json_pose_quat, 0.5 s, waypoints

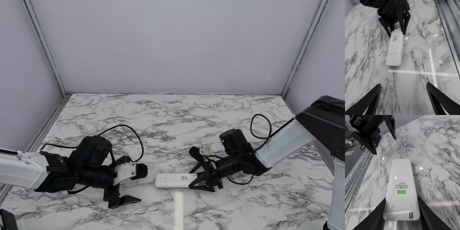R 219 -66 28, -11 87 -48, 95 -6 -32, 55. L 176 108 65, 20 -72 -66, -98 -9 -20, 85. Camera -166 2 638, 76 0 -65, 1 -100 1
{"right": {"position": [0.219, -0.066, 0.028], "rotation": [0.436, -0.681, -0.528, -0.261], "gripper": 0.055}, "left": {"position": [0.176, 0.108, 0.065], "rotation": [0.203, 0.647, -0.643, 0.356], "gripper": 0.085}}

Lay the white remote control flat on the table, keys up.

{"right": {"position": [0.230, -0.063, 0.083], "rotation": [0.552, -0.722, -0.366, -0.201], "gripper": 0.014}, "left": {"position": [0.187, 0.106, 0.096], "rotation": [0.127, 0.542, -0.690, 0.463]}}
